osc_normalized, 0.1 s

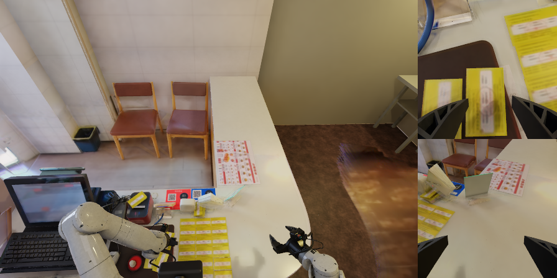R 264 -418 232, 77 30 -56, 37 -93 2, 89. L 318 129 37, 36 -8 -93, -21 -98 1, 61. Camera -72 -67 1217, 70 -3 -72, -3 -100 1

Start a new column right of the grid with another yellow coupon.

[0.000, 0.000, 0.000, 0.000, 0.000, 0.000, -0.99, -0.002, 0.010, -0.028, 0.000, -0.001, 0.010, -0.34]
